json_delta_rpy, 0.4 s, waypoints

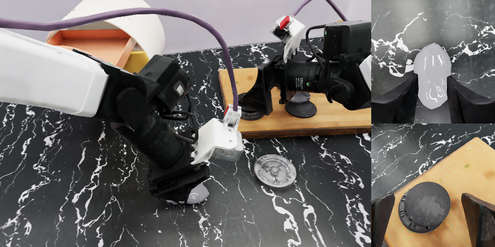R 425 -176 76, 66 70 -27, 72 -70 -2, 88. L 220 4 26, -8 -52 -85, -99 13 1, 36. Camera -49 4 433, 73 -3 -68, -10 -99 -6

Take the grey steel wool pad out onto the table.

{"right": {"position": {"x": 0.3, "y": -0.1, "z": -0.4}, "rotation": {"roll": -0.1, "pitch": -0.3, "yaw": 0.0}, "grip": 1.00}, "left": {"grip": 0.83}}
